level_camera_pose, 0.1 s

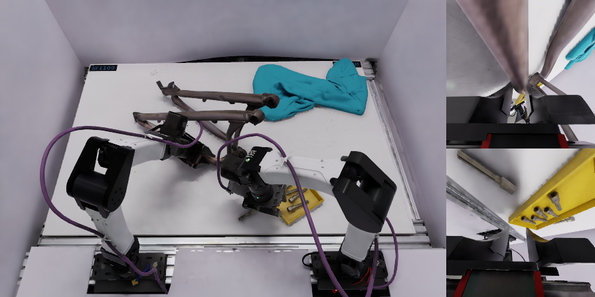R 144 888 329, 23 97 2, 33 -10 94, 41. L -67 924 511, 44 83 34, 51 -54 66, 28. Camera 953, -2 86 51, 100 2 0
R536722332523597502533490594041 L483731378544583534551446566028

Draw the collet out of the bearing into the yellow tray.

R534720331525597501557484580042 L483731379544583535551445566000
